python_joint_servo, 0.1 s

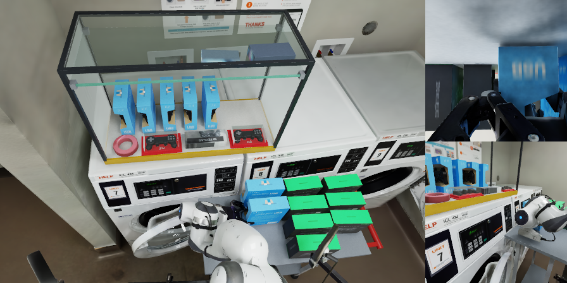R joints 89 -28 -98 -147 -103 91 145, 417 -288 -151, 5 -92 -39, 100 5 0, 55. Camera 4 -12 1028, 58 -8 -81, -5 -100 7
arm.servo_j([1.547, -0.497, -1.704, -2.565, -1.794, 1.589, 2.525])
arm.gripper.move(0.055)

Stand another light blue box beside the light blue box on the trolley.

arm.servo_j([1.546, -0.507, -1.703, -2.560, -1.796, 1.590, 2.520])
arm.gripper.move(0.015)
